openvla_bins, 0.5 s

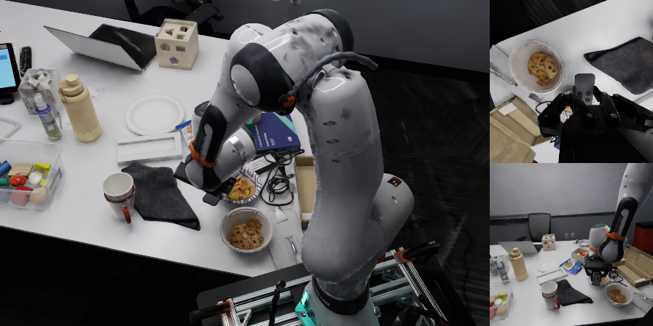R -87 86 1315, 1 63 78, -88 -37 31, 46. Camera 1159, 1 -66 -76

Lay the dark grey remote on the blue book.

158 97 149 127 115 113 18
